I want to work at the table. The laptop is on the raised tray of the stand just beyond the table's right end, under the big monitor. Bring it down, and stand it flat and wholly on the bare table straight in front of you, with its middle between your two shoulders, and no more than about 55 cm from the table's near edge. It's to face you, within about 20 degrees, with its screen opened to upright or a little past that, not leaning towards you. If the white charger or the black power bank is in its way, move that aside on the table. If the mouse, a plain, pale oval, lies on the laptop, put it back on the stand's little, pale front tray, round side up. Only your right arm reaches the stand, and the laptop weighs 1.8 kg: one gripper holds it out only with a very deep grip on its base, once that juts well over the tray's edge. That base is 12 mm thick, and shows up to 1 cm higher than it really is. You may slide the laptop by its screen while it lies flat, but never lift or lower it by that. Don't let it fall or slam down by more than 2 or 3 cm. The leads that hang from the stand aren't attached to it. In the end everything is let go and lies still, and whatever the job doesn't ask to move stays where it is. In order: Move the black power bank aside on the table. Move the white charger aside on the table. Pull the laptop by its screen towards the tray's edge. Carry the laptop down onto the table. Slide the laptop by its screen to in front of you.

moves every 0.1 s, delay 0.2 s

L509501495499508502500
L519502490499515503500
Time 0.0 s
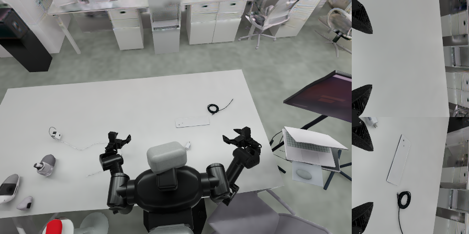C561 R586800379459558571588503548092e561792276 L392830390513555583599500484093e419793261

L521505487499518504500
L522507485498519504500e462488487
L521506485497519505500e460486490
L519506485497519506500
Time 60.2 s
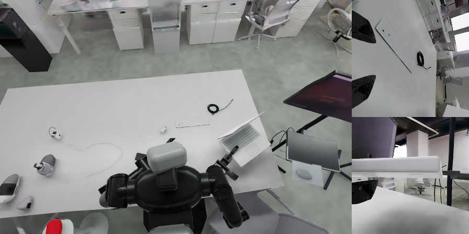C561 R608821357569509572495600493012e572779242 L501832372561535572571518432062e399787270

R487508498499498501490e501500501 L507501495501501501500
R492507499 L505501497
R491508499 L504501497
R490509498499499501490 L505500497501501500500
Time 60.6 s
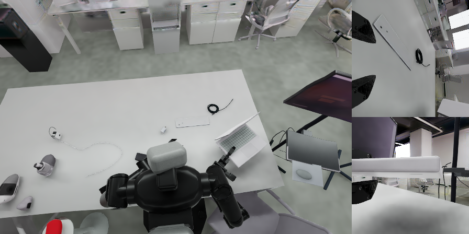C561 R603823357566510574494600492012e572779242 L503833370561534571570519431062e400788270

R487510499 L507501495
R487509499500498502490 L507501495501502500500
R487509499e499501501 L506501496
R487509498499499502490e500501502 L506501496501502501500
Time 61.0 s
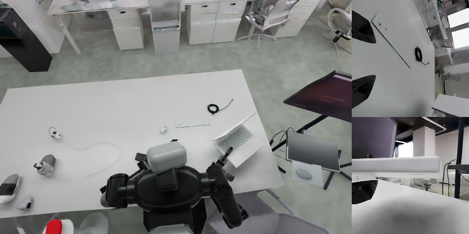C561 R599826357564511576494599491012e572779242 L505833369562534571569520430062e401788270

R487512499498499502490 L507500495
R490509500 L505500497501501500500e504502496
R490508499499499502490 L505500497
R489507500 L504502497501501500500
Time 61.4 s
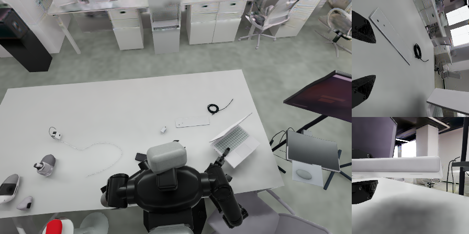C561 R594829357562512577493599489012e572779243 L508833368564533570567521429062e402788270

R486509500499498502490 L505501496
R486510499 L507502495501502500500
R486509499499498502490 L507501495
R486509499 L506501495501501501500
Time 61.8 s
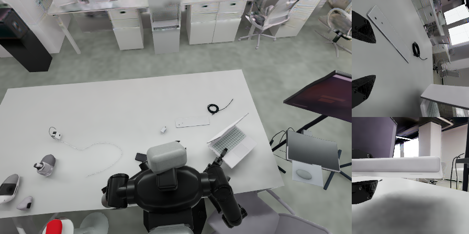C561 R590832357560514579493599488012e571780243 L510833367565532569566522428062e403789269

R485509500500498502490 L507500496501501501500
R490507500e500502504 L505500497
R490507499499499501490e501502504 L505500497501501500500
R490509499 L505501496502502500500
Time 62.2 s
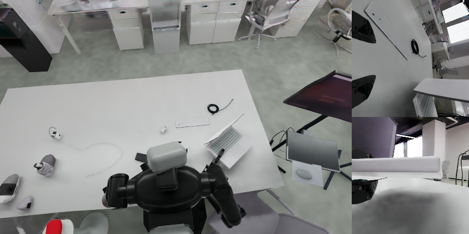C561 R585835357557515581492599488012e570780244 L512833365565532569565523428062e404789269

R486510501499499502490 L507501495
R487508500 L506501496
R489507500500499502490 L506500497501501500500
R490507500 L504501497
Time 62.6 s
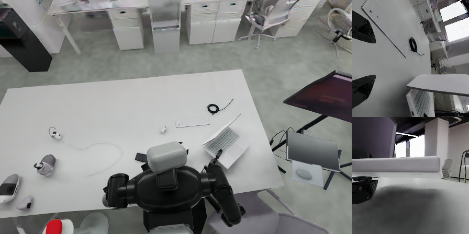C561 R581838357555516582492599486012e570781245 L514833364566530568564525427062e405790269

R491506500500499502490 L504501497
R491507499e501502503 L504500497501501500500
R491506499e501502504 L504501497
R493506499499500502490 L502502498
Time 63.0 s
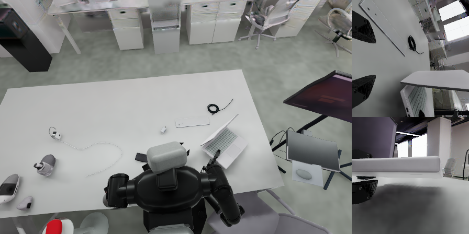C561 R578839357553516583492599486012e569782245 L516833363567530568563525427062e405790269

R495505500 L503500498501501501500
R497506500 L504500498
R497507499 L505500497
R497506499 L505500497500501500500
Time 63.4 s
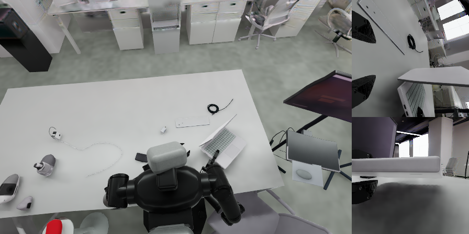C561 R577840357552517583492599485012e570782246 L517834362568530567562527426062e406790269

R498506499 L504501497
R498506499 L504501497501501500500
R498506499 L504501497
R498505499 L504501497501501500500
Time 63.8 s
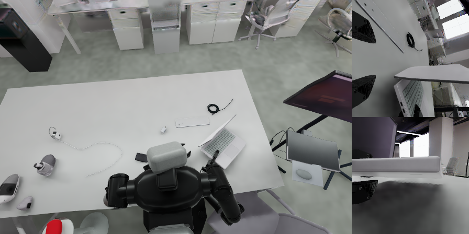C561 R577842357552517584492599485012e570782247 L519834361568529567561527426062e407790269

R498505499e501502504 L504500498
R498505499e502502504 L504501498501501501500
R498506500 L504500497
R497504500 L503501498
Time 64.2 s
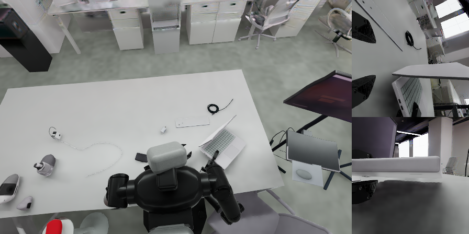C561 R577843356553517583491599485012e570782247 L520834360569529567560528425062e407791269

R498504499 L502500499
R498503499
R498503499
R498503499
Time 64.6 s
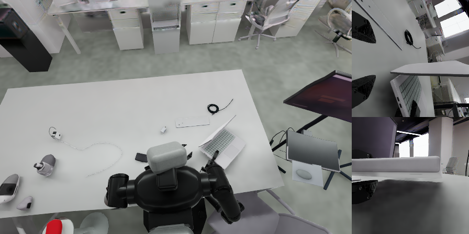C561 R577843357553517583491599485012e570783248 L521834359569529566560528425062e408791269

R498503499
R498502499
R499502499
R499502499
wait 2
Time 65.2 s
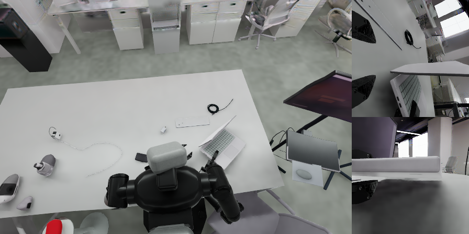C561 R576844357553517583490598486012e570783248 L521834359569529566560529425062e408791270

hold
R500499499496500502518
R500497499492500505518
R498497499491499506531
R496503498491499507521
R495508495490499507523
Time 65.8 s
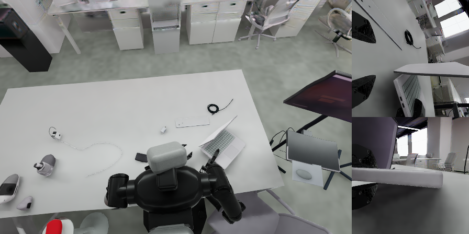C561 R577840357553524582487597479033e573782249 L521834359569529566560529425062e408791270

R495509494491500507515
R495510493492500506513e502498497
R494512492493499505507e498498495
R494513490494500504508
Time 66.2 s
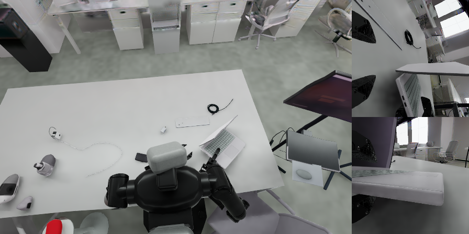C561 R576840357550535579481594470058e577780250 L521834359569529566560529425062e408791270

R495514489493500504505
R495513490493500504506
R495511491494500504500
R494513489494500504500e495499493
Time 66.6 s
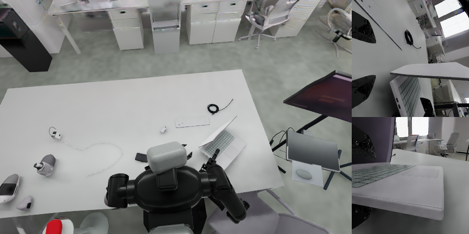C561 R575842356549541577478591466067e577780249 L521834359569529566560529425062e408791270

R492514488493500504500e493499491
R493515486493500504500
R493514487494500503500
R493514487495500503500
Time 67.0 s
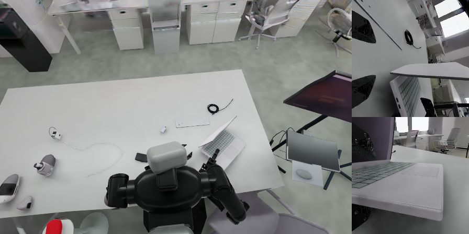C561 R574842355548544576476590463069e577779247 L521834359569529566560529425062e408791270

R492514487495500503500e492499490
R492514486495500503500e490498488
R493515486495500503500
R494514486495500503500
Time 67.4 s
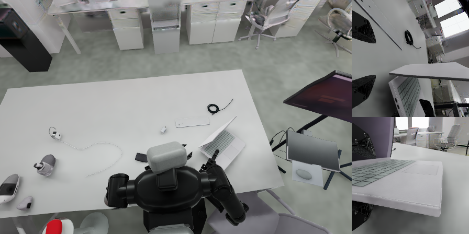C561 R573843353547546575475589461069e575779246 L521834359569529566560529425062e408791270

R493513487495500503500
R493513487495500503500
R492513487495500503500e490498490
R492513486495500503500e488498488
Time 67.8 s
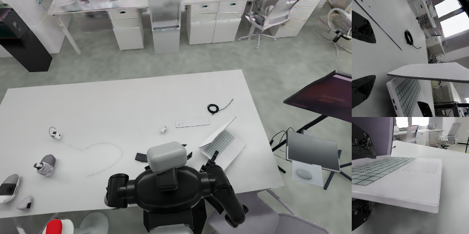C561 R572844351547548574475588460069e574779244 L521834359569529566560529425062e408791270

R493514486494501503500
R494513486494501503500
R492512487495500503500
R491513486495499504500
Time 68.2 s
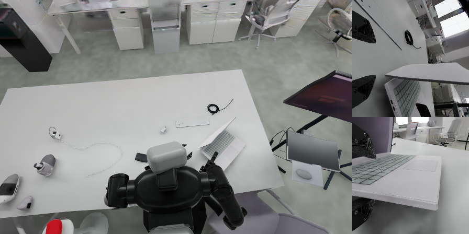C561 R571845349547550573474587458069e572778241 L521834359569529566560529425062e408791270

R491514485495500504500e492496490
R491511485496500503500e490497489
R491511484496500502500
R491511484496500502500
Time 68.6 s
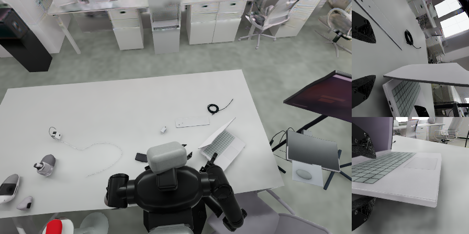C561 R569845347546551573472586457069e571778239 L521834359569529566560529425062e408791270

R491510484496500502500
R491511484496500502500
R491510485497500502500
R491510486497500502500
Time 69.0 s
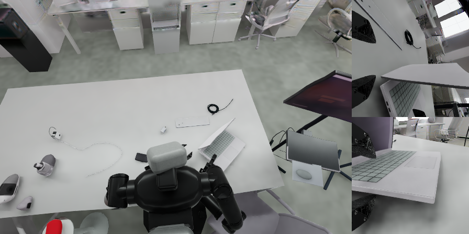C561 R568846344546552572473586456069e569777237 L521834359569529566560529425062e408791270

R491511486496500502500
R492510488496500502500
R493509488497500502500
R493509488497500502500
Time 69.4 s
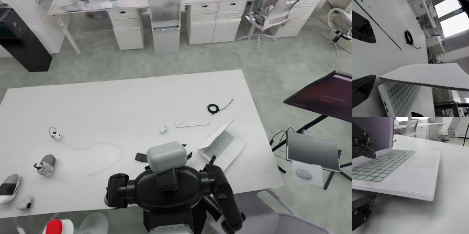C561 R566846342546552572472586456069e568776236 L521834359569529566560529425062e408791270

R493510487496500502500
R493510488496500502500
R493509488497500502500
R494509490497500502500
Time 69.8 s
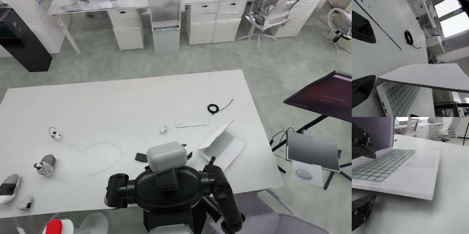C561 R565846340546552572473585456069e567776235 L521834359569529566560529425062e408791270

R494510489496500503500
R492515486495500503500
R491515485495500503500
R490516484495500503500
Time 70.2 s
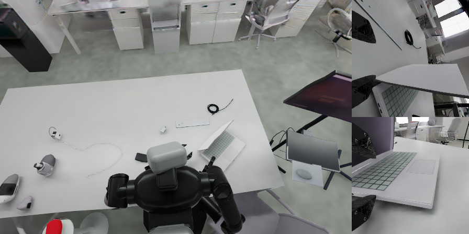C561 R565844340546550573473587458069e567775234 L521834359569529566560529425062e408791270

R490516484495500503500
R491516485494500504500
R492516486494500504500
R493515488495500503500
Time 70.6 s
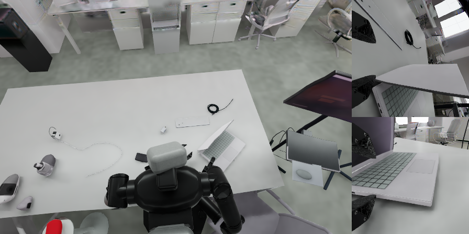C561 R564844338546550573473587458069e566775233 L521834359569529566560529425062e408791270

R493515488495500503500
R493516488495500503500
R493516488495500503500
R495511492496500502500
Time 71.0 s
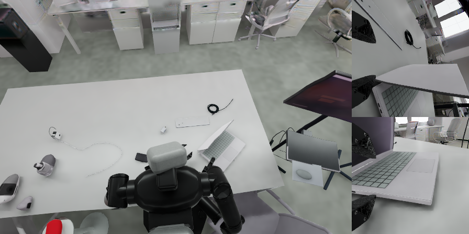C561 R564845337546551572472586457069e566775233 L521834359569529566560529425062e408791270

R497506495
R499503498
R500502499
hold
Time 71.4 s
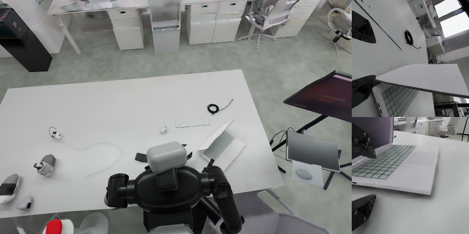C561 R563848336545554571471584454069e566775233 L521834359569529566560529425062e408791270

hold
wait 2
R502497499 L505500497
R505494499500502500500 L510500494
R507491499 L514501491
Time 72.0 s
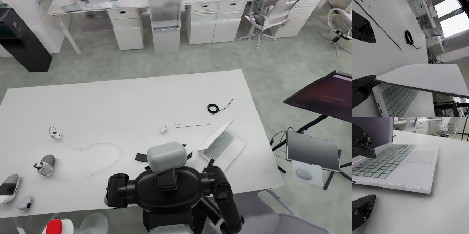C561 R563848335545555570471584454069e566774232 L522834359569529567560529425062e408791269

R506491499501503500500 L513502490
R507491498501503500500 L513501490500499500500
R506491499500503500500 L513501491
R507491499500503500500 L514502490
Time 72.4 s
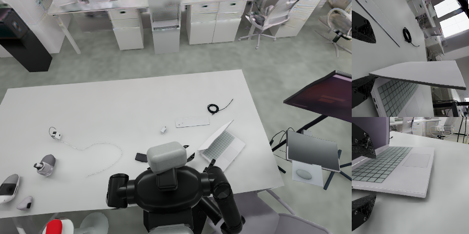C561 R565845335548554569469584455069e566774232 L527833357568528567561529426062e412792269

R505492500e494498495 L511502492499499500500
R507493499500503500500e492497494 L512502494
R510495496500505500500 L514501496
R510494498501505500500 L515501498
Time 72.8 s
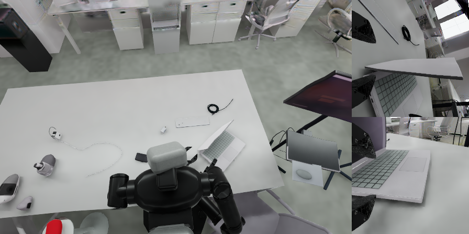C561 R568842334550555567468584456069e565773231 L532833354568528568562529427062e416793268

R511494498500504500500 L515501499500499500500
R510494498500504500500 L515501499
R511493499501504500500e493500497 L515501498
R507495500501503500500e492499497 L510500499
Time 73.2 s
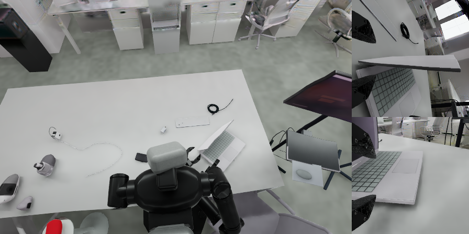C561 R572840333554555564465584458069e564773230 L538834354567528569562529427062e421794269

R507497498500503500500 L509500504500499500489
R508497498500504500500 L509501508500499500489e507500514
R510495499501504500500 L511501510500500500491e508500517
R509496500501504500500 L511501510
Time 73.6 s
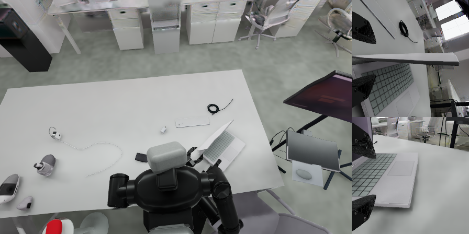C561 R575839332557555561463584459069e562773230 L542834355566528569563528428054e425794271

R509496499500504500500 L512501509
R508496499500504500500 L512500509
R509495500501503500500e492500497 L511500509
R508496499501503500500e491499496 L509500509e506498515
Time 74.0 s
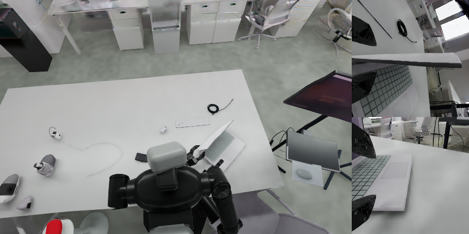C561 R579838332560555558461584461069e561774230 L546834360567529569563529428051e429794276

R505498497 L508500509500500500489e505498516
R502499499 L508499508501501500489
L508500505500500500492
L507501505
